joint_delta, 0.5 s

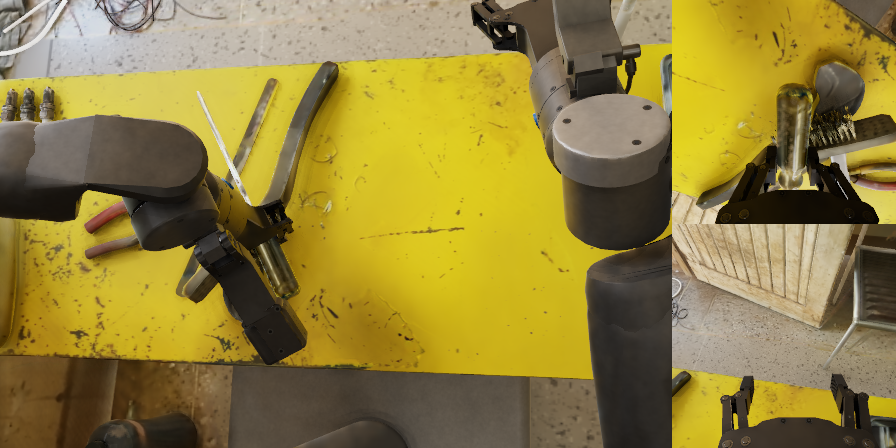R joints -6 21 -2 -124 27 62 -7, 462 -233 256, 78 12 -61, 16 -99 1, 72. L joints -82 20 120 -106 2 27 -60, 270 45 109, 0 3 -100, -47 88 2, 27. Camera 156 -206 843, 18 23 -96, 4 -97 -22

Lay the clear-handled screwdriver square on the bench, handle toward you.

L479414545475557401514473
